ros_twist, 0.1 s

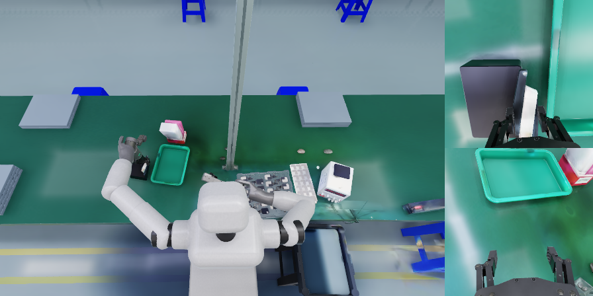R 351 98 128, 45 66 -60, 89 -38 26, 71. L 492 482 83, 8 -2 -100, -9 -100 1, 34. Camera -151 25 1402, 49 -2 -87, -2 -100 1

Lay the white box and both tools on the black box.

right_twist: {linear: {x: 0.000, y: 0.000, z: 0.000}, angular: {x: 0.00, y: 0.00, z: 0.00}}
right_gripper: {position: 0.072}
left_twist: {linear: {x: 0.002, y: 0.123, z: -0.042}, angular: {x: -0.02, y: 0.05, z: 0.20}}
left_gripper: {position: 0.000}
